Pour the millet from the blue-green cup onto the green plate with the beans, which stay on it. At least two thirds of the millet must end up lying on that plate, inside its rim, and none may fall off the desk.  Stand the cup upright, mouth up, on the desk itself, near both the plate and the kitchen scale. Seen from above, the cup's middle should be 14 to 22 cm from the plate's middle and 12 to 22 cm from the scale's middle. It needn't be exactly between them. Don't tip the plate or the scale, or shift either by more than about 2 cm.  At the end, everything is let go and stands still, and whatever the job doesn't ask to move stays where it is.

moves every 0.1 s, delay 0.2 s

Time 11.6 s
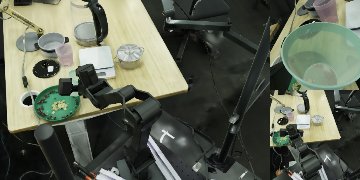C549 R443729464448544573585526546066

R540526513508504486500
R524527508502505495500
R510525503
R502516501
R501510500
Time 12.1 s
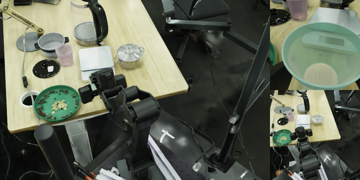C549 R459740470460545580589499545066

R500504500
R500502499
hold
hold
hold
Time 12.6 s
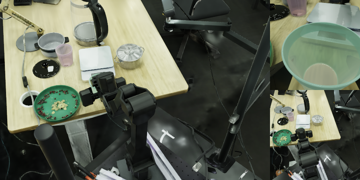C549 R460742470460545580589499545066

R500500500500500500519
R500500500500500500520
R500500500500500500513
hold
hold
hold
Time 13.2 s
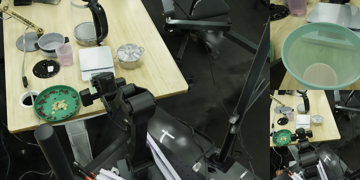C549 R460742470460545580589499545086

hold
R502498496
R504495491
R509486482
R513479475
R513474474
R512471476
